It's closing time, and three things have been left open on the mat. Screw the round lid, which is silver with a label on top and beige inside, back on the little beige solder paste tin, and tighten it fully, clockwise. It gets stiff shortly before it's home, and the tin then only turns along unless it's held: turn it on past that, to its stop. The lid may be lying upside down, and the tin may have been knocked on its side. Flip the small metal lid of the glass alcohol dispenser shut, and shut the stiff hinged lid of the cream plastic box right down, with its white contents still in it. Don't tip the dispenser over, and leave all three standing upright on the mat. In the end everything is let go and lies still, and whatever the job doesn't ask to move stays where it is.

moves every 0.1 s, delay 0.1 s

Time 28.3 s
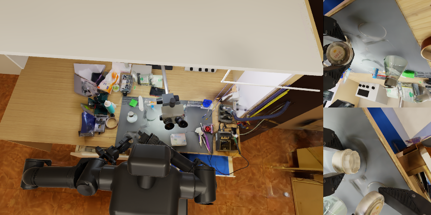C569 R473828327478589539422460547043e562781254 L455813314562544565511413548048e357731254

R505481503501506513486 L523493496
R508485505501508516486 L520494496
R510494501500508516490 L516496497
R508496502501508517490 L515496497
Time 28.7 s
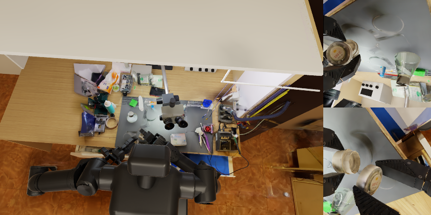C569 R474822328465583543435445552043e568780249 L463811313562544565511413548048e360739247

R507500500500508516490 L512496498
R507501500500508516490 L510497498
R506501500500508516490 L508498498
R508502500500508516490 L508498498
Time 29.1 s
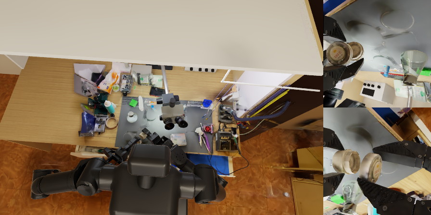C569 R475820329450571549456430557043e575778239 L468810312562544565511413548048e362743244

R506502500499505509490 L505498498
R507504500499505508490 L504498498
R504499502501506513490 L505498498
R505503499500505509490 L505499499
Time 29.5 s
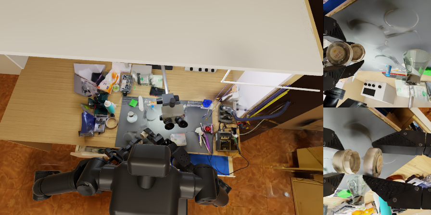C569 R477820329442561554475423559043e578776233 L470809312562544565511413548048e363745243

R505503499499505509490 L505499499
R504499501500506514490 L506498498
R505502501500505509490 L504499498
R504504500500502502490 L502500499
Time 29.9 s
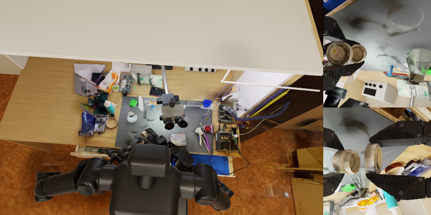C569 R478820329437551559492420560043e579774228 L472809311562544565511413549048e364747241

hold
hold
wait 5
L501505508
L501510516
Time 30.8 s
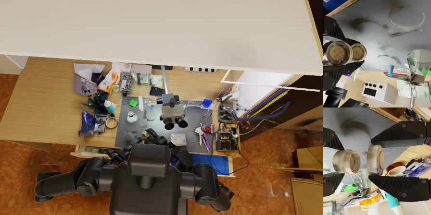C569 R479820329437550560494420560043e579774228 L472809312562544565510414549048e365747241

L500511519501501500490
L500510517
L499506511
L500504508
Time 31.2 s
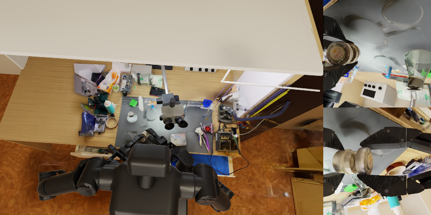C569 R479820329437550560494420560043e579774228 L473813317563544565510413549048e366750243

L502506508
L501504506
L501503505
L503504505
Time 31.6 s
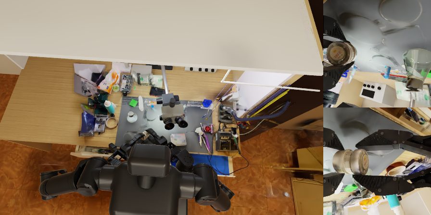C569 R479820329437550560494420560043e579774228 L474814320563544565510413549048e367752243

L502503504
L502502503
L503503503
L503503503
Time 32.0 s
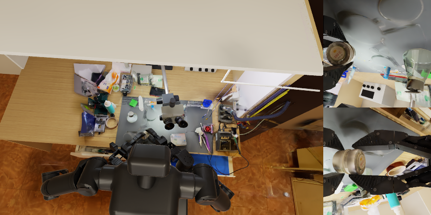C569 R479820329437550560494420560043e579774228 L475815321562544565510413549048e369754243

L503503503
L503503503
L502502503
L501501501
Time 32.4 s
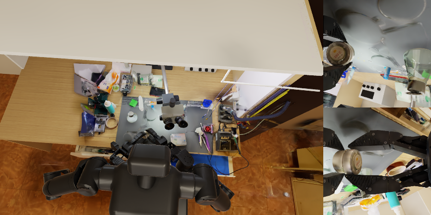C569 R479820329438550560494420560043e579774228 L476816322563544565510413549048e370756243

hold
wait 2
L500501501506505506490
L500501501511508512490
L500501500517512518490
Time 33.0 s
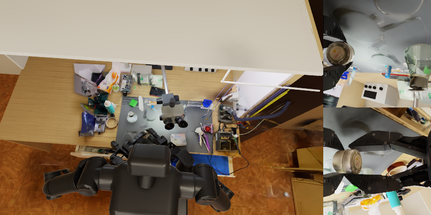C569 R479821330438550560494420560043e579774228 L476816323563544565517411543048e370756244

R499500498 L500501500521515523490
R499500498 L500501501522517525490
R499500498 L500501501522517525490
R498500498 L501501502523517524490
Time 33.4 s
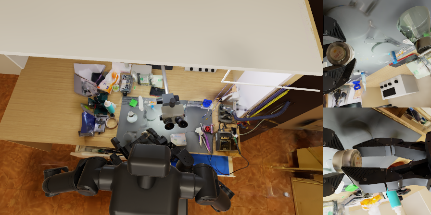C569 R479820330438550560494420560043e579774228 L476816323563544564552415507048e369755247

R498500498 L501501502523516524490
R498500498 L500500501523517525490
R497499497 L501500501522517524490
R497499497 L500500500500500500490
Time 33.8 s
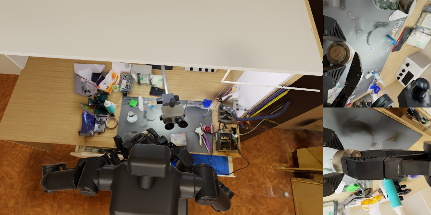C569 R480821330438550561494420560043e579774228 L476817323562544564575444466048e367753251

R497499497 L500500500500500500490
R497499497 L500499499506504506490
R497498498 L500499500503503503490
R497498498
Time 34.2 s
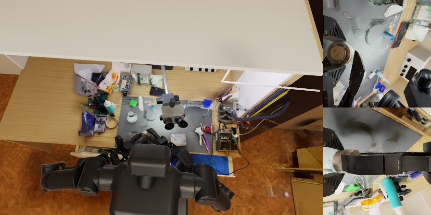C569 R480821330438550560494420560043e579773227 L476817323562544564576448461048e366752252

R497498498
R497498498 L500499500505504505490
R497498498 L500498500510507511490
R497499499 L500500500500500500490
R498499499 L500500500500500500490
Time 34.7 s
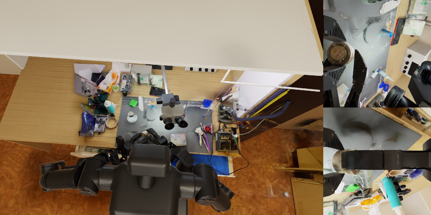C569 R480821330438550560494420560043e579773227 L476817323562545564578456455048e366752253

R498499499 L499499499503502503490
R498499499 L499499500502502502490
R498499499
hold
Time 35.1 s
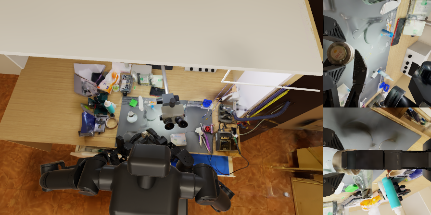C569 R479821329438550560493420560043e579774227 L476817322562545564578457454048e366751253

hold
R499499499500500501516
R499499499500500501516
R506499501500500500525
R517501505500501499517
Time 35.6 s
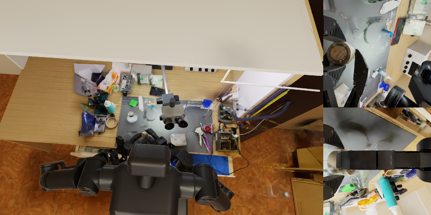C569 R478820328436549559494420560055e580773227 L476817322562545564578457454048e365751253

R522499504500501499513 L493502499496502506490
R522498501500501499506 L487504497492505512490
R520495499 L481501499492507513490
R518494497 L477500498492507513490
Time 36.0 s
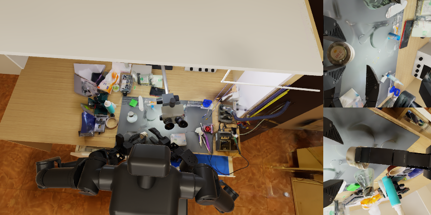C569 R484819328436550559494421560070e584770226 L472820321559557557580463454048e362745257

R516494496 L475501499491506514490
R514496496 L476500500491506514490
R512497498 L479498503492507514490
R511497499 L480497504492507514490
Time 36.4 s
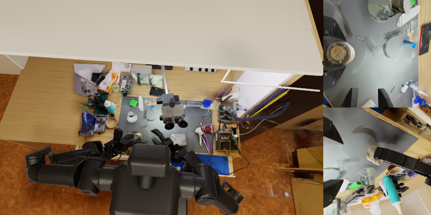C569 R488816325436550559494421560070e588767224 L462822320550576542583473450048e358732264

R511497500 L483496505493507513490
R510498500 L484496506493506513490
R510499501 L487497505492506514490
R509499501 L487497507493506514490
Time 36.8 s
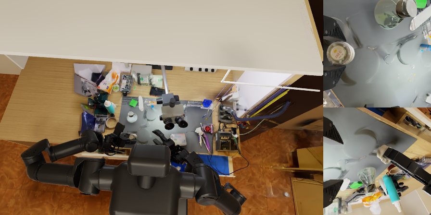C569 R490814323436550559494421560070e591765223 L454822319536589527582483445048e359731269

R509499501 L490497508493506513490
R509498501 L490498508492506513490
R509498501 L492499507492506513490
R509498501 L492500506492506513490
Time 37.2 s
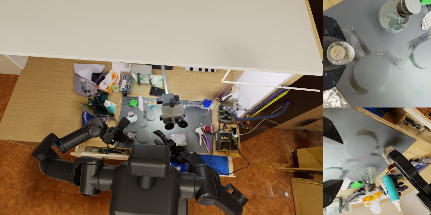C569 R491813322436550559494421560070e592763222 L449822320518598512579493439048e366743278

R508500501 L494501503491507513490
R506501503 L494502503491506514490
R505501504 L494504503495504508490
R505501504 L493505503e498488508
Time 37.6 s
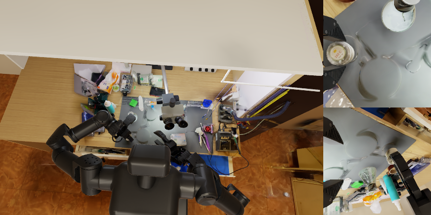C569 R492813321436550559494421560070e593762221 L446822320501600500574500433048e375747291

R505501504 L494503500e494486504
R505501504 L496503500
R503501502 L499505498
R502501501 L499505498
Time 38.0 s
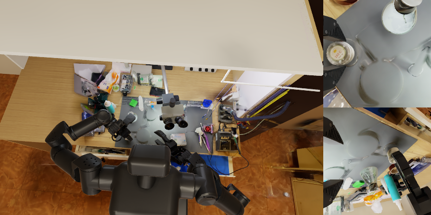C569 R493813322437550559494421560070e593762221 L444823321500600500574500432048e374744293

L500505499e499495502
L500506500e499494503
L498505500
L499502498
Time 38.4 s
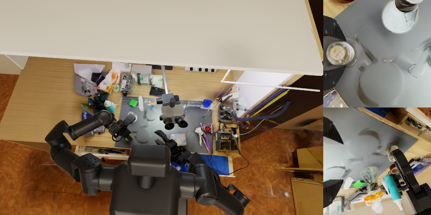C569 R493813322437550559494420560070e593762221 L444825321500600500574500432048e374743293

hold
hold
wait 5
L500500500500500500522
L500500500500500500522
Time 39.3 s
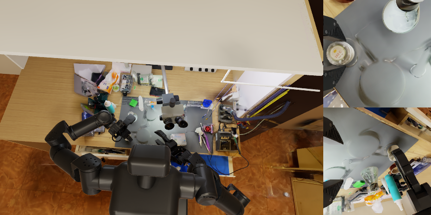C569 R493813322437550559494420560070e593762221 L444826321500600500574500432049e374743293

L500491500500500500523
L500482500500500500512
L498475501501500500510
L496472500501500500506
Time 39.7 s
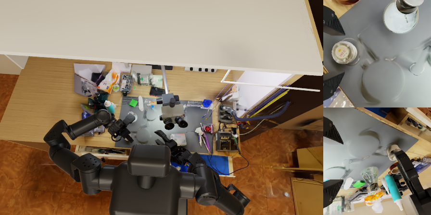C569 R493813322437550559494420560070e593762221 L444821320500600499574499432072e373741293

L493468498501500500505e489474500
L491465497e488471499
L492472498
L495481500
